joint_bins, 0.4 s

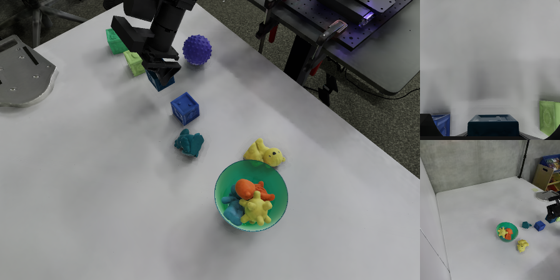R joints -20 149 113 -20 -8 -12, 546 -186 68, 56 -6 -83, -11 -99 0, 48. Camera 756 258 627, -29 -34 -89, -75 66 -1

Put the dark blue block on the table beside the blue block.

128 133 127 134 130 129 132
